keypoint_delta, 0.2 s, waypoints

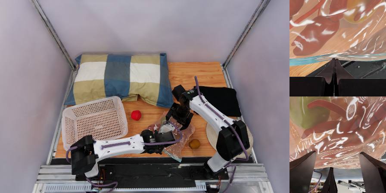R 155 869 319, -14 99 -9, 84 8 -54, 73. L 62 887 210, 26 90 35, 82 -2 -57, 0. Camera 985, -1 87 50, 100 1 0

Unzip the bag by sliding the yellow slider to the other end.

R499528500516508496526494495 L534508486490501510489499508
